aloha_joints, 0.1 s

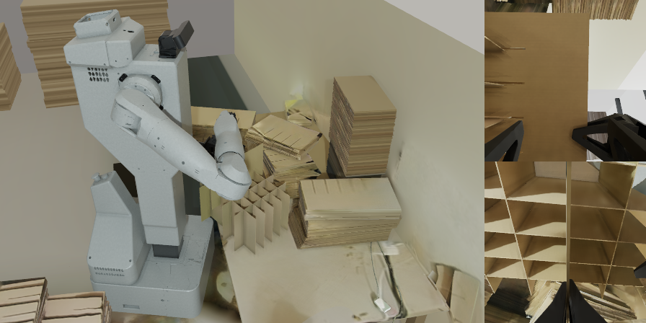R joints -69 -29 98 126 41 40 78, 314 67 314, 11 12 -99, -77 64 -1, 2. L joints -58 23 -10 -130 97 -9 20, 262 157 292, 97 -24 -1, 1 0 100, 72. Camera 514 -1540 1420, -8 82 -56, 99 10 0
[-1.012, 0.408, -0.182, -2.275, 1.686, -0.165, 0.358, 0.80, -1.208, -0.510, 1.713, 2.207, 0.714, 0.693, 1.359, 0.02]

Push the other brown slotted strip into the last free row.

[-1.009, 0.408, -0.184, -2.280, 1.681, -0.168, 0.351, 0.80, -1.174, -0.511, 1.706, 2.196, 0.733, 0.706, 1.363, 0.00]
